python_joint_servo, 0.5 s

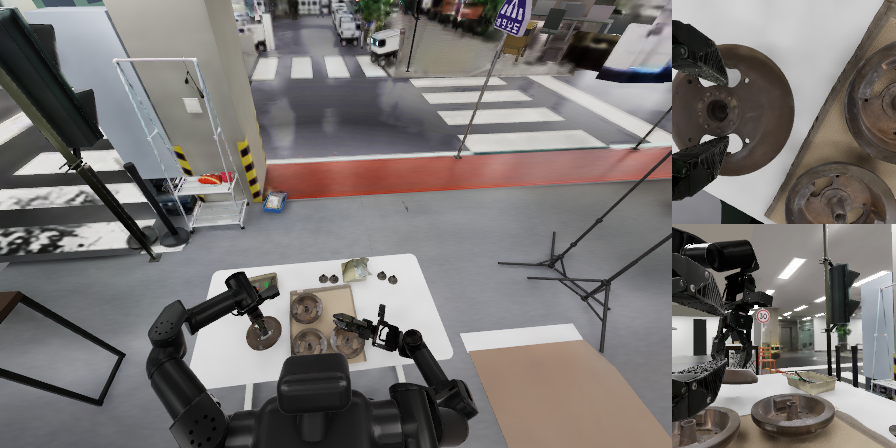R joints -7 -40 19 -89 -114 52 20, 409 -62 179, 37 93 1, 0 1 -100, 47. L joints -90 49 -102 -97 56 73 -36, 415 261 92, -13 -10 -99, -83 -53 17, 57. Camera -67 -39 1278, 69 -4 -73, -5 -100 0
right.servo_j([-0.116, -0.698, 0.331, -1.554, -1.989, 0.907, 0.341])
right.gripper.move(0.047)
left.servo_j([-1.574, 0.848, -1.782, -1.690, 0.985, 1.271, -0.625])
left.gripper.move(0.057)

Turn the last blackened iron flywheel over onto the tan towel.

right.gripper.move(0.046)
left.servo_j([-1.507, 0.680, -1.585, -1.245, 1.306, 1.374, -0.799])
left.gripper.move(0.016)
